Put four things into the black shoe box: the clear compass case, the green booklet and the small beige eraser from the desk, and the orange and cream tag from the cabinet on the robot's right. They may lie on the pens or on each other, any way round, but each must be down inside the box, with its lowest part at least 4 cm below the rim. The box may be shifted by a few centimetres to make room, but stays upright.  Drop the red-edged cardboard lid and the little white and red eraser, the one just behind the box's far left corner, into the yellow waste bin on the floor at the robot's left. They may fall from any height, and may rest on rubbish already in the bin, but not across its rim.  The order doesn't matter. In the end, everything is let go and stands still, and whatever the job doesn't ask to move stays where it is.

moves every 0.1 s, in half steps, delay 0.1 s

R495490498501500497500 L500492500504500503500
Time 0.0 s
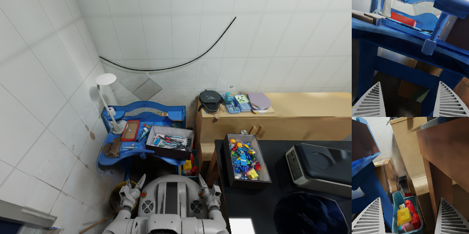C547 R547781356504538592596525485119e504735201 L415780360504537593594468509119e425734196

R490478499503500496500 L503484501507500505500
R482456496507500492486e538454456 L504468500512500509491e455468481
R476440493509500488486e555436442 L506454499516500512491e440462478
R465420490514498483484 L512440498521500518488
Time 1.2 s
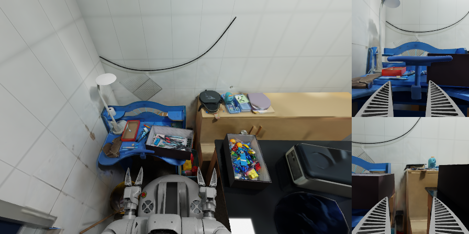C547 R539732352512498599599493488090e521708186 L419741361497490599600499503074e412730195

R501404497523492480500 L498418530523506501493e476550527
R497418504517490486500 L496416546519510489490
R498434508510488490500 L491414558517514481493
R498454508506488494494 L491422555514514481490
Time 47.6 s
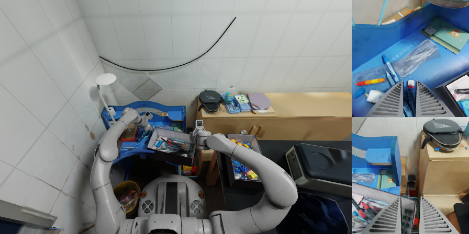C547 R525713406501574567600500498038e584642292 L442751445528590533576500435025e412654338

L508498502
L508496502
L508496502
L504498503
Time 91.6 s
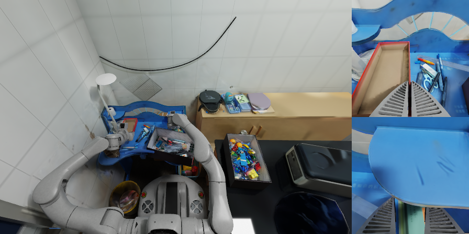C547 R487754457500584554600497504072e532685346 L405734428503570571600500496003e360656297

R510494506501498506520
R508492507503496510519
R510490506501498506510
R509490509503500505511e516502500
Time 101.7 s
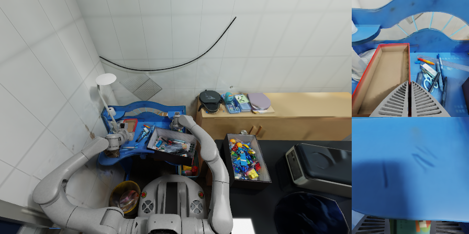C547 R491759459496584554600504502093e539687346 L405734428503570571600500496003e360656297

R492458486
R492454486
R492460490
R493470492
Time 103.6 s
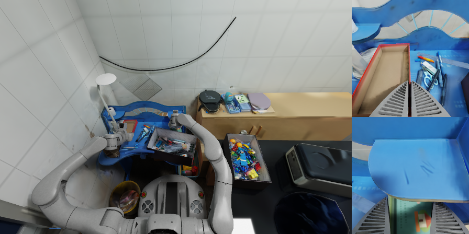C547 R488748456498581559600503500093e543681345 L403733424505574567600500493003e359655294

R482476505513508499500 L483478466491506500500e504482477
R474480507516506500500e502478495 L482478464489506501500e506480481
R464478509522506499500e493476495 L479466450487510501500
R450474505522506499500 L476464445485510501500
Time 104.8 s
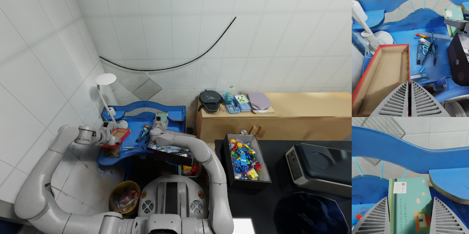C547 R459733460502548588600502496093e531674344 L391713394510588547598500480003e366641281

R479426500527484492500e503440480 L490464465495502503500e550442470
R482414496524482494500 L486464471496502505500
R495438498516488496500 L490468482
R510454492505490497500 L487474477497500506500
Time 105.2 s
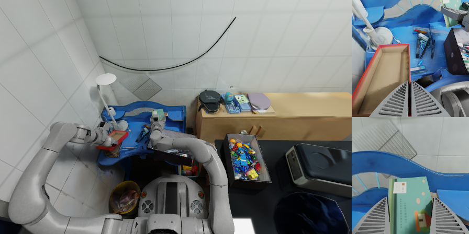C547 R455720459494534594600498507093e533665340 L390708388509590544598500478003e375632277

R513454482500486496500e536438471 L486482467490502508500
R524462469486486496500e550428461 L485478460489504508500
R531470458476486497500 L486482458486504508500
R536476453472486499500 L486490453484504509500
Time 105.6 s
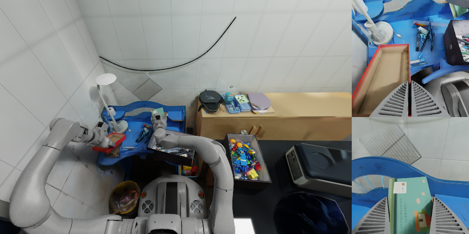C547 R457714453485543589598497518093e541655335 L388706380507593535597502475003e386624275

R539482451470488498500 L485496449481506511500
R538486449468486499500 L486502441477506513500
R538484449470486498500e550498484 L486506437474506512500
R539490447473482497500e550508491 L483508432473508513500
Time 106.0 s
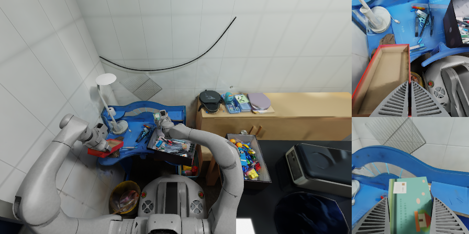C547 R463711441476562575596501529093e552650329 L385705368502598521595505471003e397619275

R544504446475480496500 L483510427473508513500
R530506468485488497500 L492508452482506508500
R524498464491486496500 L494518455481508506500
R526504447489476492500 L490530444477510508500
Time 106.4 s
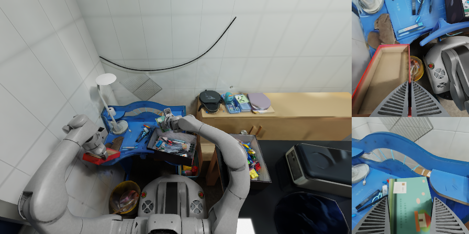C547 R468713431470572563591503540093e558650327 L382707356496600505593506465003e402618277

R525502459492482493500e531514494 L494526455481508506500
R526502460493484495500e530518497 L497536461483510502500
R531516453490478494500 L497550456481512503500
R527514453492480493500 L498550460483510502500
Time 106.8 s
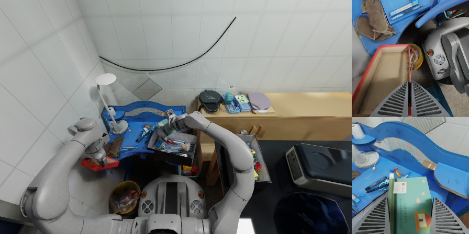C547 R473713421464577553584502555093e563651326 L381715347492599492591504458003e402618278

R527512453492480493500 L495546466485510501500
R526510452492478493500 L495546471488510502500
R526508456491482496500 L500542475489508501500
R517506477495490498500 L503524485493504499500
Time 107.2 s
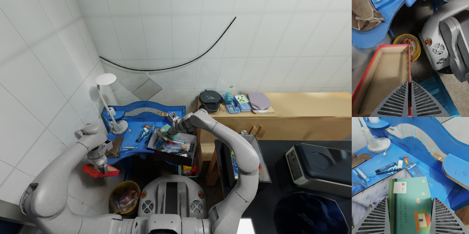C547 R477714411460581543575502566093e567652324 L380723341490598484588501452003e399619280

R515508482496492497500 L501514490
R514508479495490496500 L501514493497502499500
R514510479495490496500 L501512493
R512508484496494497500 L502510495496502500500
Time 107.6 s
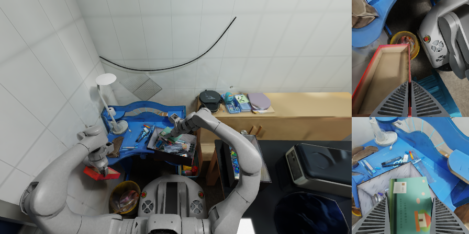C547 R479715407459583538570502571093e568653324 L380726339490598482587500451003e398620281

R509508488496494497500 L502508495
R509506491 L500508496
R508508493497498499500e500486488 L499504498
R507506492497496499500e501482486
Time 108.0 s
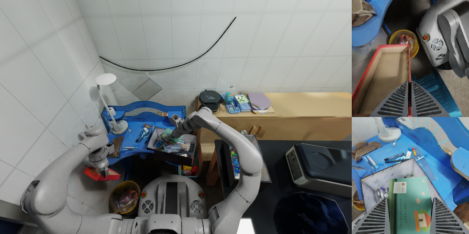C547 R480716404458584534568504573093e569653324 L380727339490598481587500451003e398620281

R504496495
R504500495501496497500
R506502499
R505502502
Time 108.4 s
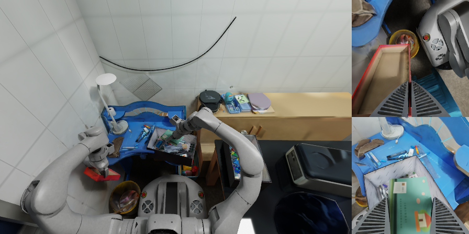C547 R481716403458585533566503575093e569651322 L380727339490598481587500451003e398620281

R504502503
R502502504
hold
hold
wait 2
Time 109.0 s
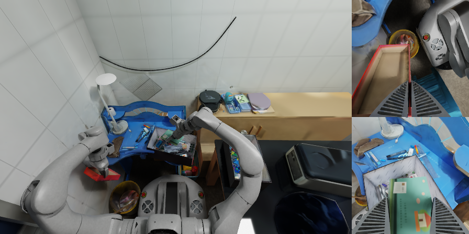C547 R481716403459585533566503575093e569652322 L380727339490598481587499451003e397620282

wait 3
R498514501 L502514499498502501500
R496528502500498500500 L503526496
R496548505 L504548495496504502500
R497562506499498503500 L504564495495504503500e498508530
R498550505 L503550494e514500526
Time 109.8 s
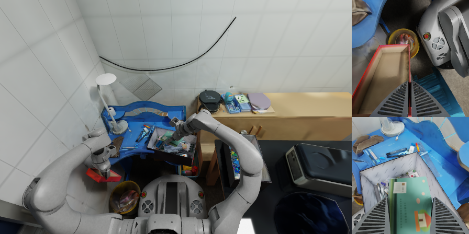C547 R480724403458585532564503577093e570654323 L382736338489597479586499449003e395621285

R502544504 L497548499
R502548504e510514501 L498562501
R501548502e510514501 L500564500498502501500
R499538503 L499566503e490516535
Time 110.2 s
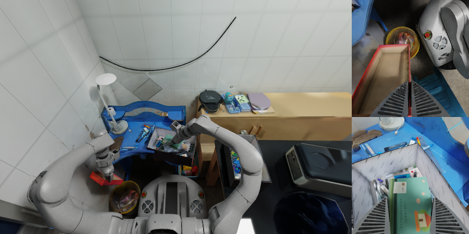C547 R480733404457585532564504577093e573658324 L381747338487597478585500448003e394623291

R503540501 L499572503
R504538503 L499564503
R503530501 L502564508
R501524502 L502568517
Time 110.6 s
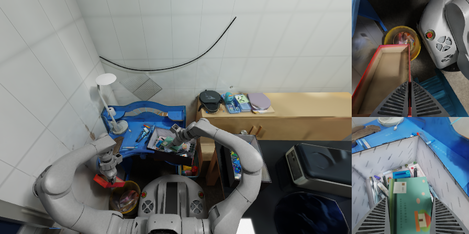C547 R480739404457585532564504577093e574661325 L381761339487597478585500447003e391627298

R502520504 L501562518
R504514503 L499560523
R504512503 L499564528
R504508503 L501548522
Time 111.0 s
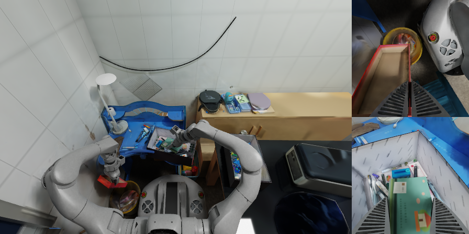C547 R480742404457585532564504577093e575662325 L381774343487597478585499448003e390633307

R504506503 L501532515e479528525
R502504504 L501526518e474528519
R502504504 L500518504
R502504504 L500506500
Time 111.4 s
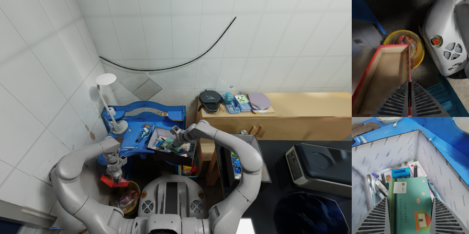C547 R480742404457585532564504577093e575662325 L382779346487597478585499447003e388637312

R501502502502500499514 L498498501500500500540
R500502500500500500513 L499496503500500500540
R500500500500500500509 L497496504501500502540
L498498501501500502522
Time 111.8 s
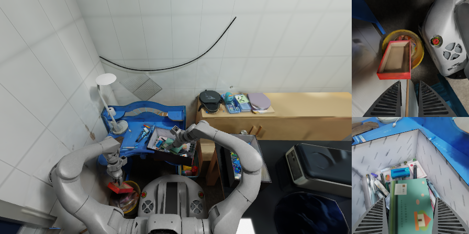C547 R480742404457585532564503577104e575662325 L382779346487597478585499448049e387637313

L500500500500500500511
hold
hold
hold
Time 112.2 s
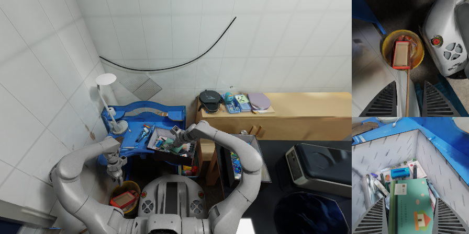C547 R480743404457585532564503577105e575662325 L382779346487597478585499448058e388637313

hold
R500490500
R500480500
R501458497 L500486500
R500438496e488486500 L499474498502500499500
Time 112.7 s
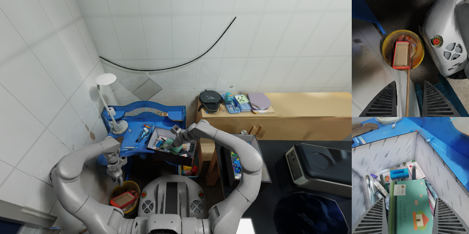C547 R480739404458585532565503576105e574661325 L382778345487597477585499448058e387637311

R503416496e486478499 L498448501507500496500e475484450
R510412492 L501428497509500495500e471478434
R511402492 L504418498509500495500
R514398492 L504418500509500495500
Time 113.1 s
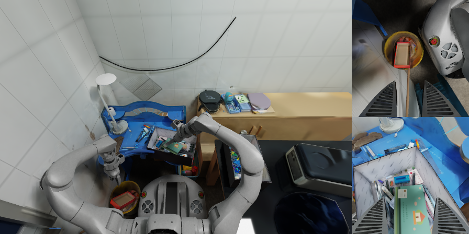C547 R482722403457585532564504576105e572656324 L381766345489598482585500448058e383634302

R513422495 L503438501507500496500
R509446495 L502458499505500497500
R502472495e489476488 L502480499e513484482
R498488496e492482490 L503494501e517486493
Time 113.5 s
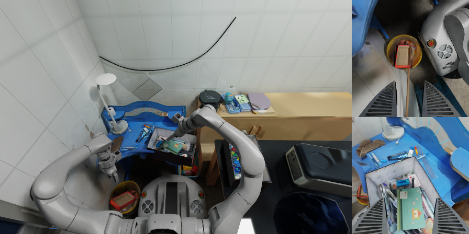C547 R484711403458585532565504576105e569651322 L382757345492598485585499448058e382631294

R496492500
R496496497
R496496497
R496496497
hold
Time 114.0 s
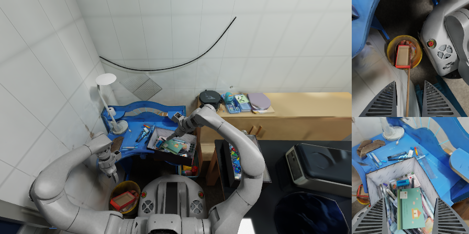C547 R484710403458585532564503576105e569650321 L381757345491599485585500448058e384630294

hold
hold
hold
hold
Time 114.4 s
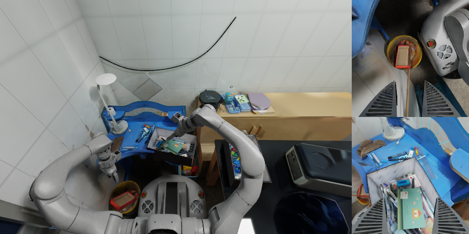C547 R484710403458585532564503576105e569650321 L382757345491599485585500448058e384630293

hold
hold
hold
hold
